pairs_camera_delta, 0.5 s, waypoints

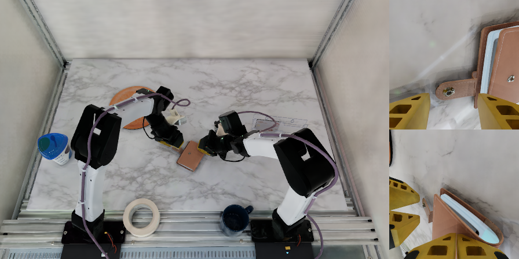R 21 69 1018, -70 18 69, 66 53 53, 0. L -78 61 1030, 38 66 64, 76 17 -63, 40. Camera 944, 1 -51 -86

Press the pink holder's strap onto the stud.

R: position x=+7 y=+13 z=+8 rotation rx=-2.0 ry=+2.4 rz=-0.9 | L: position x=+0 y=+5 z=+8 rotation rx=-1.6 ry=-0.4 rz=+0.2 grip=-1
